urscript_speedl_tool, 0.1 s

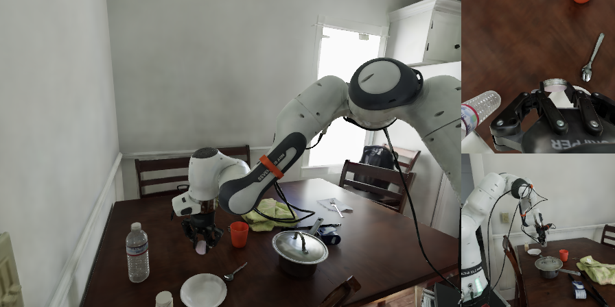R -83 467 667, -5 98 22, 94 12 -32, 43. Camera 581, 1 22 98, 100 -3 0

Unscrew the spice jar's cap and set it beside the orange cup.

speedl(in_tool([0.098, 0.016, 0.103, -0.01, 0.66, -0.26]), a=5)
rq_move(246)
